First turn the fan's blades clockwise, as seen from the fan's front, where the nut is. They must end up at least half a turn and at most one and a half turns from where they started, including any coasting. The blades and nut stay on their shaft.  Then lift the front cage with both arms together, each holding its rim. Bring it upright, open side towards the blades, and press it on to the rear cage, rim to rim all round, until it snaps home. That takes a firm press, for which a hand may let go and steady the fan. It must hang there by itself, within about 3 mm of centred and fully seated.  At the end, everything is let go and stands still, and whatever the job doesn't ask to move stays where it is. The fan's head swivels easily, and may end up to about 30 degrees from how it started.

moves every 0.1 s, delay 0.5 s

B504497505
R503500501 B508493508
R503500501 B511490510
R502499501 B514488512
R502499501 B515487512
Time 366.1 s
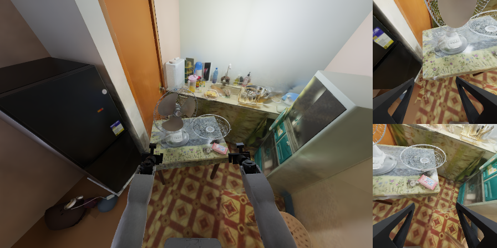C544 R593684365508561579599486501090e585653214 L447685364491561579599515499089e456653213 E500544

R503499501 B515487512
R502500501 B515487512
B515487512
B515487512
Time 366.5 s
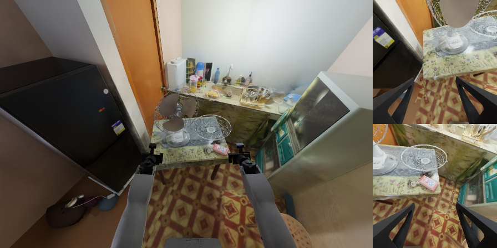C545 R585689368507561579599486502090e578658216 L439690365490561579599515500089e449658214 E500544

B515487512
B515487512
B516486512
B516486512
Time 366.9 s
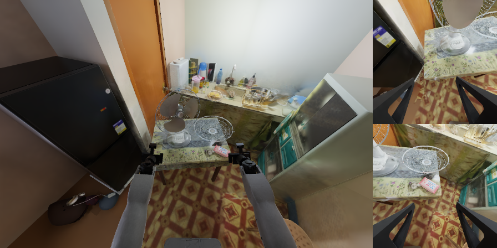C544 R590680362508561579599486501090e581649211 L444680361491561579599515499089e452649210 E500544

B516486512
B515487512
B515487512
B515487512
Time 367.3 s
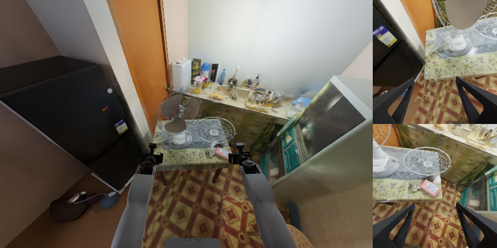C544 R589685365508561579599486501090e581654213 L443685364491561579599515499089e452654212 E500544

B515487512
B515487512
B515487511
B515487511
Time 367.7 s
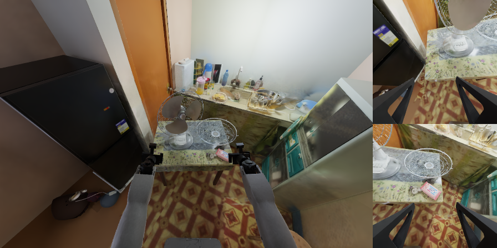C544 R587685367508561579599486501090e579655215 L442686366491561579599515499089e450655214 E500544

B515486512
B515486512
B515486512
B515487512
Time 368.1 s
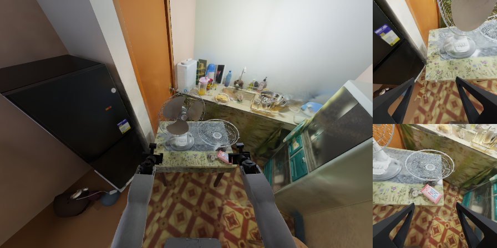C545 R588683365508561579599486501090e580652214 L442683364491561579599515500089e451652212 E500544

B515487512
B515487512
B515487512
B515486512
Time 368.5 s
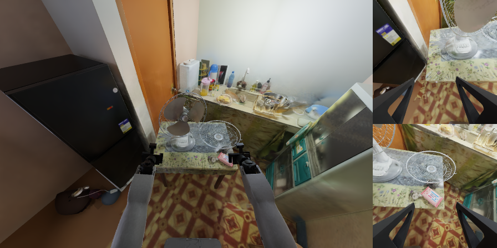C544 R587685365508561579599486500090e578654213 L441685364492561579599515499089e449654213 E500544

B516486512
B516486512
B516486512
B515487512
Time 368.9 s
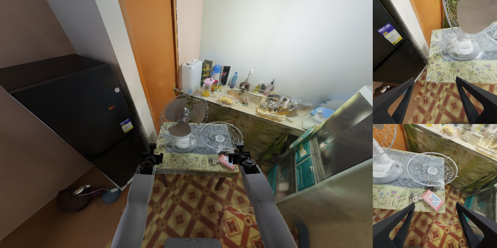C544 R587683366508561579599486501090e579652214 L441683365491561579599515500089e450652213 E500544

B515487512
B515487511
B515487511
B515486512
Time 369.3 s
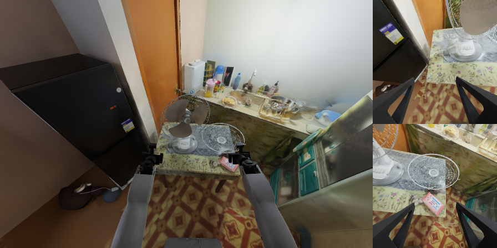C545 R589684364507561579599486502090e582653213 L443685362490561579599515501089e453654210 E500544

B515486512
B515486512
B515487512
B515487512
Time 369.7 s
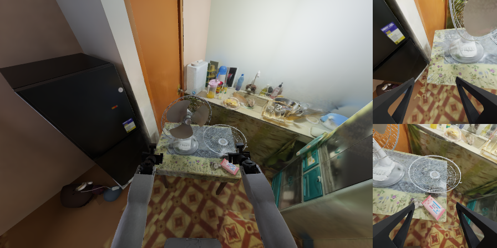C545 R592681365508561579599486501090e584650214 L446681364491561579599515500089e455650212 E500544

B515487512
B515487512
B515486512
B515486512
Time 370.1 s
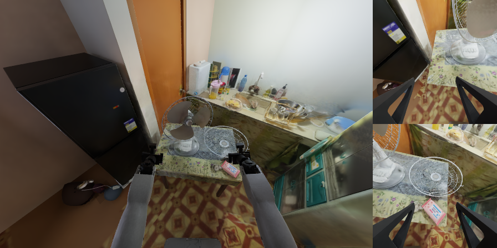C544 R590681366507561579599486501090e583650215 L444682364491561579599515500089e454650213 E500544

B515486512
B515486512
B515487512
B515487512
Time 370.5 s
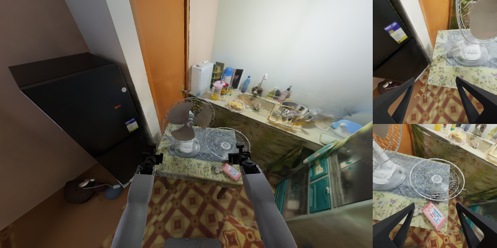C545 R590686364508561579599486501090e582655213 L444687363491561579599515500089e453655211 E500544

B515487511
B515487511
B515486512
B515486512
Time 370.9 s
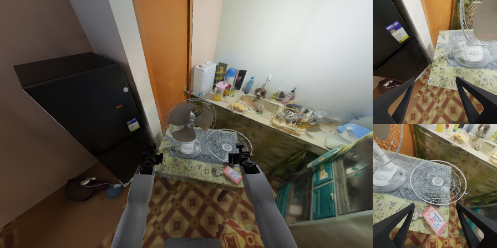C544 R587683367508561579599486501090e579652215 L441684365491561579599515499089e450653214 E500544

B515486512
B515486512
B515487512
B515487512
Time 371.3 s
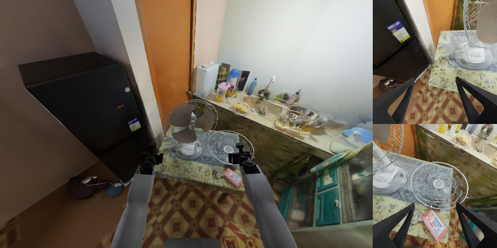C545 R587686365507561579599486501090e580655213 L441687363491561579599515500089e451655211 E500544

B515487512
B514486512
B514486512
B514486512
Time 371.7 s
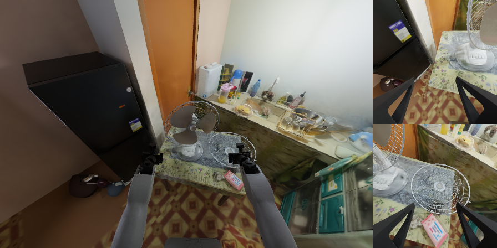C544 R588682363507561579599486502090e581651211 L442682360490561579599515500089e452651209 E500544

B515486512
B515487512
B515487512
B515487512
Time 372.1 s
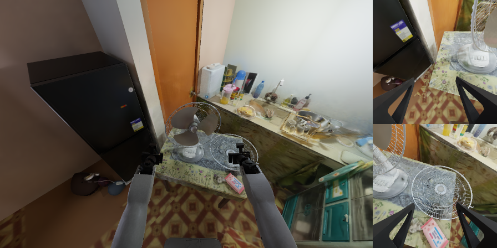C544 R586685364508561579599486501090e578654212 L440686363491561579599515500089e449654211 E500544

B515486512
B515486511
B515486511
B515486512
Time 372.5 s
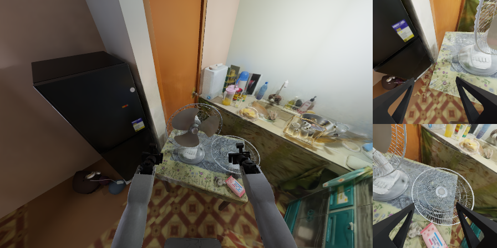C545 R588681367507561579599486502090e581650215 L442682364491561579599515500089e452651213 E500544

B515486512
B515487512
B515487512
B514487512
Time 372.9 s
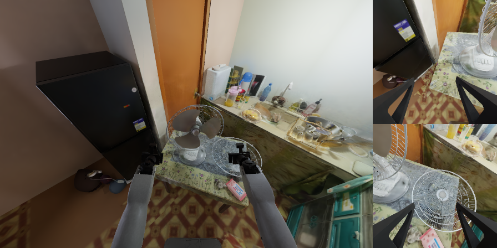C544 R592683366507561579599486501089e585652214 L446684364491561579599515500089e456652212 E500544

B514486512
B514486512
B515486512
B515486512
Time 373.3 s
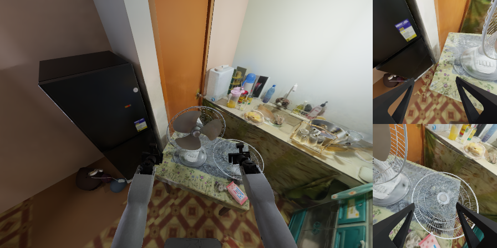C544 R587683364509561579599486500089e577652213 L441684365492561579599515498089e448652213 E500544

B515486512
B515486512
B511490508
B507493504
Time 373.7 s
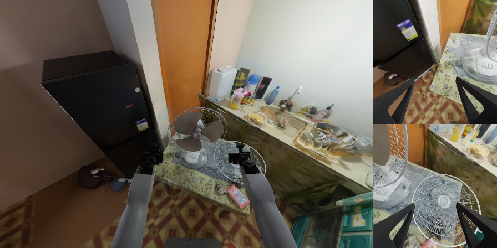C544 R587685366508561579599486500089e578654214 L441686365491561579599515499089e449655214 E500544

B504496501
hold
hold
hold
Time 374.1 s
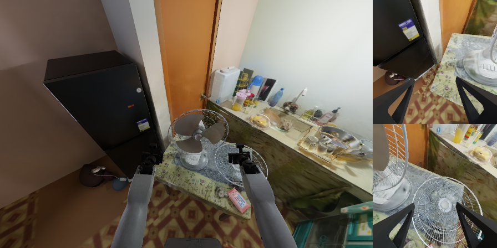C544 R590685366507561579599486502089e583654213 L444685363490561579599515501089e454654211 E500544

hold
R507501494502497496471 L512494493503501499460
R515503488504493493471 L524488487507502497460
R521507483504492491485 L531487483508503496460
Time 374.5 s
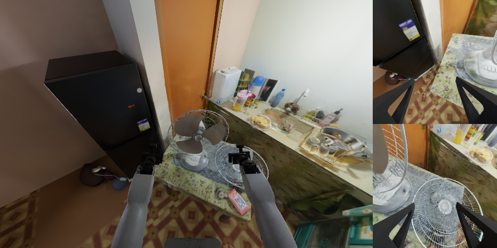C544 R588683365507561579599486501089e582652212 L442684362491561579599515500089e452653210 E500544

R524508481503493490500 L534492480506504496460
R520506483504492490500 L532489482507503496461
R518505484504492491500 L529487484508502496478
R518506484503492491500 L531486486508503496500
R518506483504491491500 L533487487508504496500
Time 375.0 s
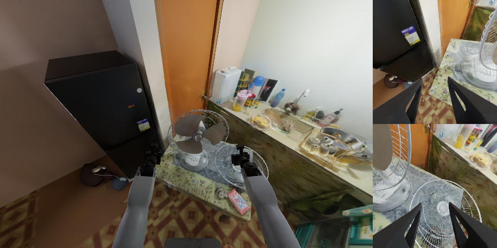C544 R591685361506557582598479508058e587652208 L448678360494554584599513499038e454653206 E500544

R517506484504491491500 L531487488508503497500
R519507483503492491500 L532487492508503496500
R518507483504492491500 L534486495508503496500
R518508484503492491500 L532486497508503496500e502499494
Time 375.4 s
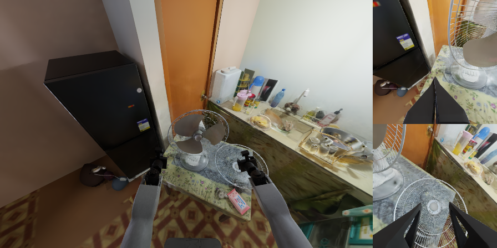C544 R600686355504549587592465516059e600648199 L463673353501544590600507495000e459652196 E500544

R519510483503492491500 L532486501509503496500e500500499
R519508484504492491500 L532487505509503496500
R519508484503492491500 L529487507509503497500
R520509483503492491500 L527492516507502497500
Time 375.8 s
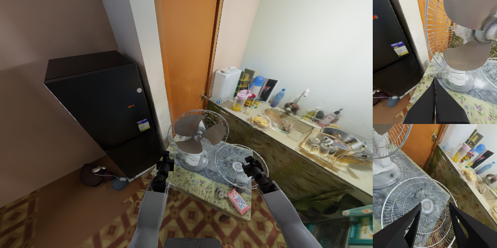C544 R605686350499543590586454523059e608644194 L474668350507534594600503491000e462651191 E500544

R521508484504492490500 L527491525506502497500
R520509485504493491500 L523492528505502498500e499504530
R518510485503493491500 L514495532504501499500e493504535
R518510485504492491500 L507500536
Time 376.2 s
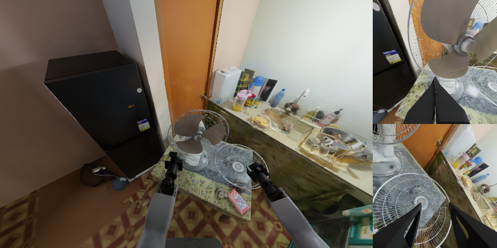C544 R611690344494539592576443529059e617640189 L487663351513521597599500487000e464651192 E500544

R518510486504492491500 L500504538
R522513483504491490500 L503501535
R523516481505489488500 L506500533e498500534
R526520479505489487500 L505500527e495499530
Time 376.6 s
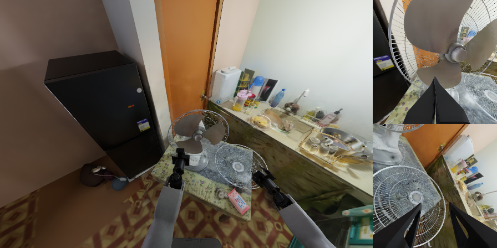C544 R618692339488533594565431533059e624635186 L498660360517514598599497483000e467652201 E500544

R527520480505489487500 L504499523
R525520481505488487500 L500496516502501506500
R525521483505488487500 L499494511502501512500
R526521485506489487500 L498485507502502515500
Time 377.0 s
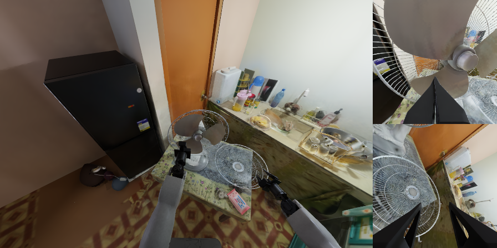C544 R627697332479527594547419534059e630630186 L499663375516514598599497485000e466653215 E500544

R526520487507489487500 L498477505502502514500e478499511
R525520488506490488500 L501465507503502513500
R524519489505491489500 L505459508504502513500
R518512494503494492500 L505468507504501509500
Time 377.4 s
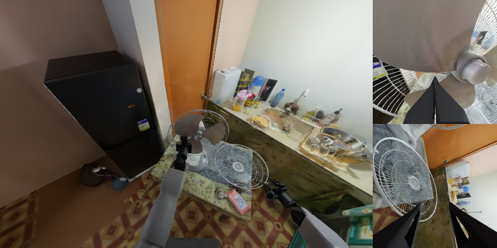C544 R636706323468524592525409532059e635628189 L500662381516514598598508483000e463653223 E500544

R517510495503494493500 L513472506503501507500
R516511493504492492500 L520473505501501509500
R518514493503493491500 L524472505501502509500
R514506499502497495500 L527472506503502508500
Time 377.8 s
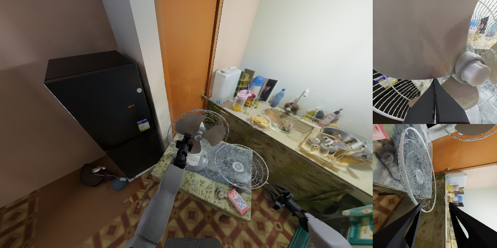C544 R643713318459521589507404526059e637627196 L500653382516515598595525481000e458652226 E500544

R508500503 L529477507503501509500
R502498503 L532482506502501509500
R500499501 L537491504502502509500
L537497504502502509500
